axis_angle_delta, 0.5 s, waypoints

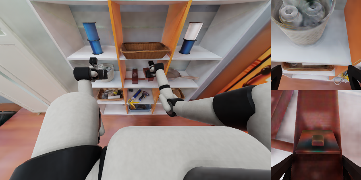R 709 -84 -499, 68 13 -72, 20 -98 2, 62. L 561 330 -397, 82 4 -58, 6 -100 0, 89. Base. Camera 62 62 -54, 70 0 -72, 0 -100 0

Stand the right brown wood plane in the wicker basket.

right position: -4.0 2.8 1.5; rotation: 0.18 -0.21 0.96 11.1; gripper: 4.0
left position: 0.0 0.0 0.0; rotation: 0.84 0.17 0.52 0.1; gripper: 9.0
base: 0.0 0.0 0.1
